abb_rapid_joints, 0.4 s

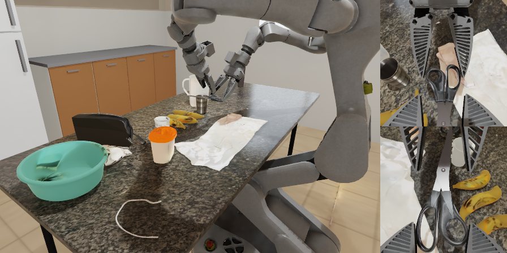R joints -40 -69 -31 -133 32 -54 47, 475 -99 152, 27 54 -80, 96 -24 17, 70. L joints -32 52 108 -108 -47 20 -48, 485 -20 206, 0 -60 -80, -95 24 -18, 56. Camera -111 962 505, 53 -75 -40, -81 -58 0
T_ROB_R: MoveAbsJ [-39.6,-69.2,-30.8,-132.8,31.9,-54.2,46.9], vmax, fine, tool0;
T_ROB_R: g_MoveTo 70.5;
T_ROB_L: MoveAbsJ [-31.6,52.3,108.0,-108.4,-47.2,19.7,-48.3], vmax, fine, tool0;
T_ROB_L: g_MoveTo 56.3;

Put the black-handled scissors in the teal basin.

T_ROB_R: g_MoveTo 59.5;
T_ROB_L: MoveAbsJ [-30.1,52.4,106.9,-108.4,-46.7,20.4,-48.6], vmax, fine, tool0;
T_ROB_L: g_MoveTo 58.4;
